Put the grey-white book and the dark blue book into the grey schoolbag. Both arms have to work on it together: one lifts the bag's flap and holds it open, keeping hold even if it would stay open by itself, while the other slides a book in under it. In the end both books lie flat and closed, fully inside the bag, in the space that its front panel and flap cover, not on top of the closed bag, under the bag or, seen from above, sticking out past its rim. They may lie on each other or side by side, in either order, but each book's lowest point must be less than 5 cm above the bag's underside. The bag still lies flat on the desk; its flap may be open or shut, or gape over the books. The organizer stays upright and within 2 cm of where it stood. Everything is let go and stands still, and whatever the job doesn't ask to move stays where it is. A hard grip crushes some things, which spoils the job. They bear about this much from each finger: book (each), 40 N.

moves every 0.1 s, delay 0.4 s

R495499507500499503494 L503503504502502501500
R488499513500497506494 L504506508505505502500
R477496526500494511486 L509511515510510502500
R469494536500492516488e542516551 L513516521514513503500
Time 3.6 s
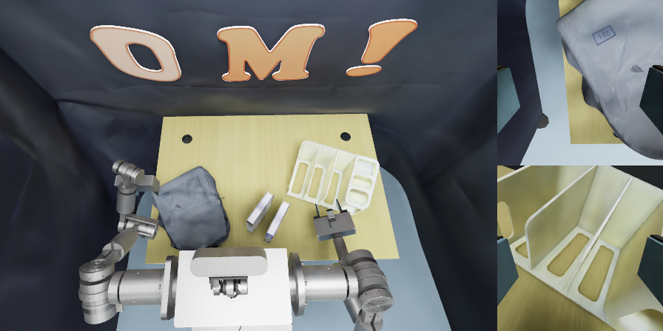C567 R586790325495537593595473516082e602766197 L386790338500600500600500500082e381764297

R464491539498491519494e545514562 L515518522515514504500
R463492538495490519500 L516518522516516504500
R462491534491492518500 L517517520516517504500
R463492529488493516500 L516517518516516504500
R464491524487494515500 L516516516516516503500
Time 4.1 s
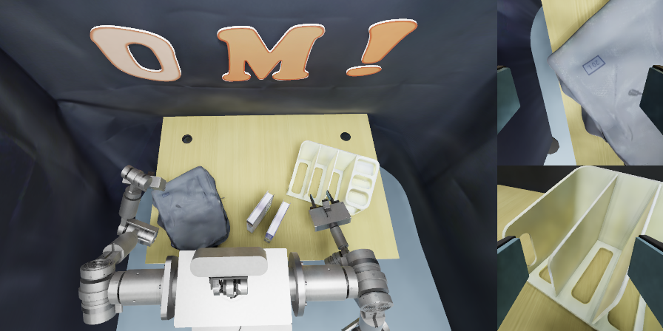C567 R577788337480536591597495524067e613771213 L391795347499598518599504485082e379768292

R467492520484495514500 L515515514515517503500
R470491515482497511500 L514513510515517503500
R473489511481498509500 L513511508515517503500
R474487505480499508500 L512510503514517502500
R477486502479500506500 L510508500514517502500
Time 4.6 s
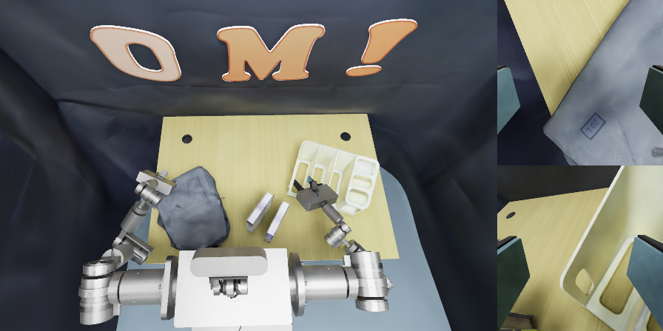C567 R558785352456545578589533531066e625773247 L401803360503588548589519459082e373774280

R477485497479501504500 L509506496514518502500
R479485494479503502500 L508504492513518502500
R478484490479503501500 L506502488513519501500
R478483488479503500500 L505501485512519501500
R478483485479504499500e464480542 L503500480512519502500
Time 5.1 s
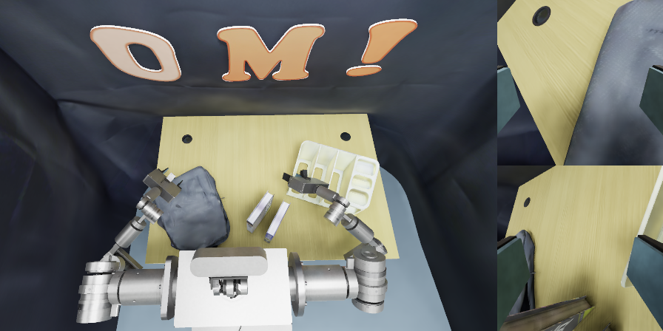C567 R545779354447564555582556513066e621768277 L408807364519571568571538441082e363777265

R478483483479505498500e461480538 L503499477512519501500
R477484481479505497500 L501500473511520501500
R479485480479505495500 L500499470510520502500e461466493
R480485479480506494500 L498499467510520502500
R480486479480506493500 L498500464509521502500
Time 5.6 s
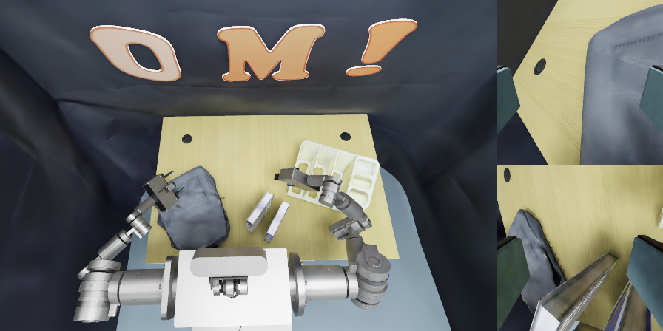C567 R535772347451582528581555481066e607758301 L412806359544552574547557432082e347771252

R483493481480506491500e459483514 L495500462509522502500
R486499484481505490500e460486509 L494500461509522502500
R488506487483504489500 L492501459508521502500
R493512492484504487500 L491500457508522501500
R495511494488503490500 L490501456508522501500
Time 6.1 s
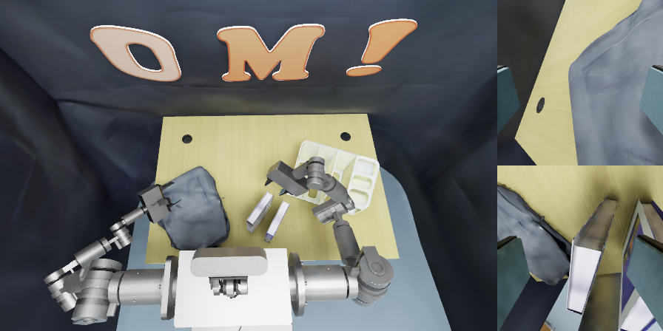C567 R525765336462592498582533452066e589746314 L413804343569538561519572433082e330755248

R497506496493502494500 L489502456507522502500
R499503499497500497500 L488502455507522502500
L486502455507522501500
L486504455507522501500
L486505456507522501500
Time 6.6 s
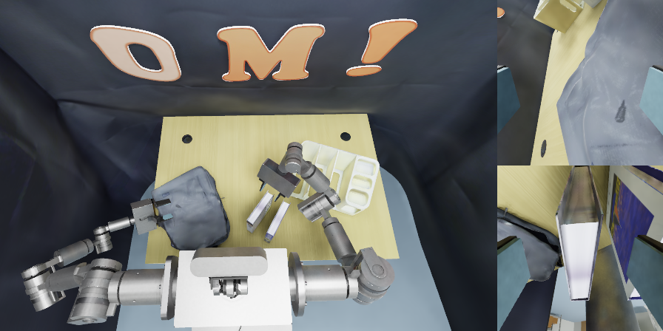C567 R521769331477594474580503440066e575740317 L409804321588532535492583444082e321740252

L486505457506521500500
L486506459506520500500
L490504471505514500500
L493502482503509500500
L497501490501505500500
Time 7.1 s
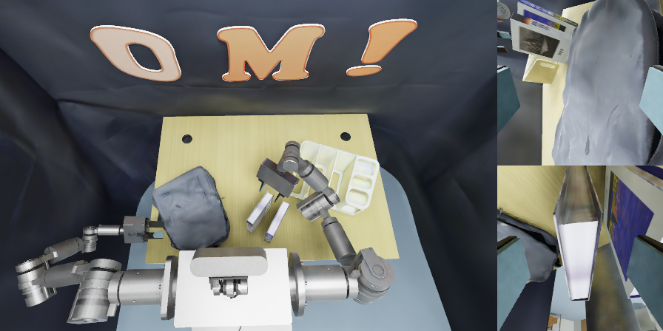C567 R521770330479594472580501440066e574740317 L403806297595531501472589465082e319735256

L499500496
L500500498
L500500498
L500499497
L500499497
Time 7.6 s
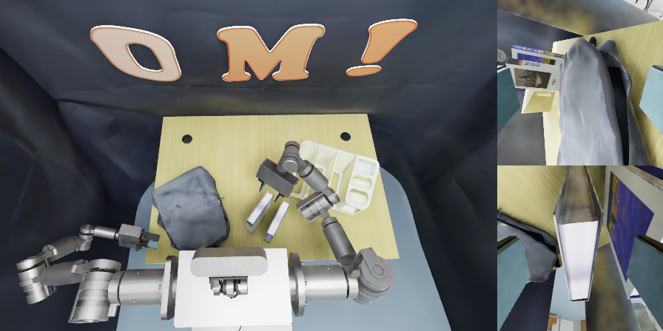C567 R521770330479594472580500440066e574739317 L399807287594532485466591477082e320735258

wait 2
R500505499 L503501500
R499509498 L505503500
R498517496500499500494 L510506501
R497524495500499500494 L515508501
R496525493500500499489 L517508501
R496522493500500499489 L517508501
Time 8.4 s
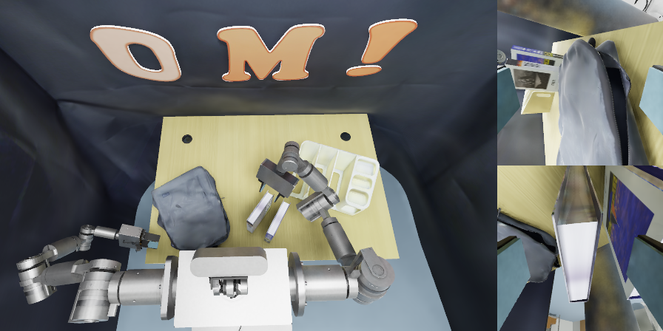C567 R521771330479594472581500441066e574740317 L399808286594532484465591478082e320736258

R497515495500500500489 L516507501
R499509497500500500491 L516506501
R500504499500500500489 L516506501
R500501499499500500489 L515506501
R500500500500500500489 L515505501
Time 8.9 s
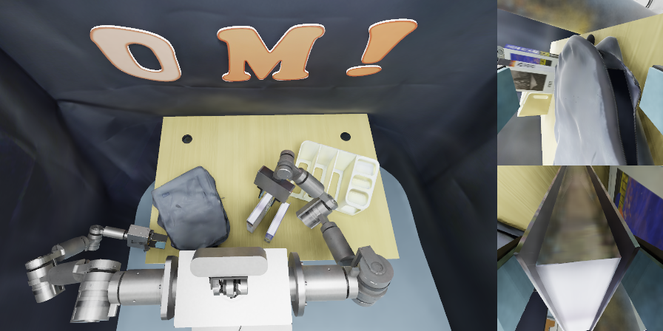C567 R519782327480594472581500441052e574747313 L407812287593532484465591477082e323741258

R500500500500500500489 L515505502e508514496
R500500500500500500489 L515505502e508514496
R500500500500500500489 L515503502
R500500500500500500489 L511501500
R500500500500500500494e505497502 L507501500
